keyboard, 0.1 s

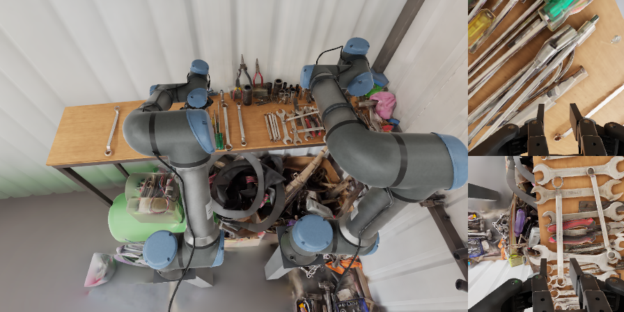R 391 830 735, -2 100 1, -2 -1 100, 27. L -254 958 815, -32 95 -3, -57 -22 -79, 30. Camera 1050, -2 86 51, 100 2 0

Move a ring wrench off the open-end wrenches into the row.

R> d1 f5 w1 e1 x1 L> a22 s1 i2 q8 l2
